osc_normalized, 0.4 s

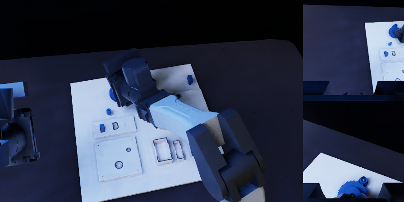R 590 3 34, 79 38 -49, 44 -90 1, 30. L 346 210 190, 63 1 -78, 2 -100 0, 23. Camera -3 3 823, 57 -9 -82, -15 -99 0

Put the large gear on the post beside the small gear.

[-0.003, -0.003, -0.029, -0.005, -0.005, 0.035, 1.00, 0.000, 0.000, 0.000, 0.000, 0.000, 0.000, 0.39]
